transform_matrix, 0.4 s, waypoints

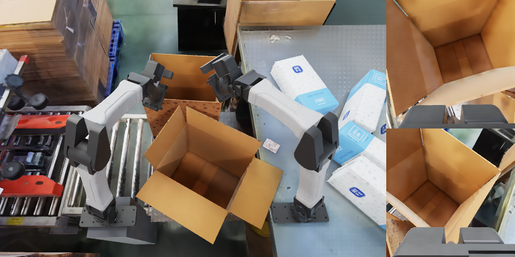R 420 -71 487, 62 24 -75, 53 -83 16, 0. L 397 184 428, 43 -12 -90, -36 -93 -5, 0. Camera -122 46 1212, 48 -1 -88, -2 -100 0
right matrix: 0.584 0.527 0.618 0.420 0.495 -0.834 0.244 -0.071 0.644 0.163 -0.748 0.487; gripper: 0.000
left matrix: 0.831 -0.358 0.426 0.397 -0.342 -0.932 -0.117 0.184 0.439 -0.048 -0.897 0.428; gripper: 0.000

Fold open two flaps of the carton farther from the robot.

right matrix: 0.546 0.525 0.653 0.480 0.560 -0.808 0.181 -0.055 0.623 0.267 -0.735 0.458
left matrix: 0.748 -0.306 0.589 0.477 -0.298 -0.948 -0.113 0.179 0.593 -0.091 -0.800 0.427
